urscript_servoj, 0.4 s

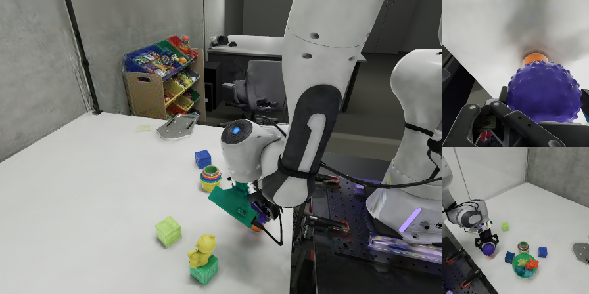R joints 46 34 -29 -149 9 163 130, 353 10 69, -17 -30 -94, 87 -50 0, 87. Camera 326 550 640, 21 -81 -54, -97 -26 0
servoj([0.8104, 0.5858, -0.5139, -2.6019, 0.1639, 2.8494, 2.2744])
rq_move(3)

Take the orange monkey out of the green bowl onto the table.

servoj([0.9914, 0.3272, -0.8159, -2.6936, 0.0507, 2.7545, 2.2804])
rq_move(0)
